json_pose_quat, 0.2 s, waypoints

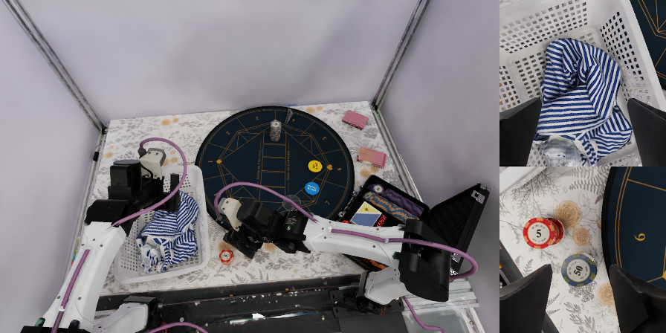R 185 31 111, 33 58 -74, 87 -50 0, 59. L 306 245 185, 67 -22 -71, -28 -96 3, 88. Camera -101 15 930, 54 -3 -84, -9 -100 -2
{"right": {"position": [0.185, 0.031, 0.111], "rotation": [0.182, -0.807, -0.468, -0.310], "gripper": 0.059}, "left": {"position": [0.306, 0.245, 0.185], "rotation": [0.069, 0.917, -0.124, 0.374], "gripper": 0.088}}

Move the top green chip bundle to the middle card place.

{"right": {"position": [0.182, 0.031, 0.099], "rotation": [0.181, -0.807, -0.470, -0.308], "gripper": 0.060}, "left": {"rotation": [0.069, 0.916, -0.124, 0.374]}}
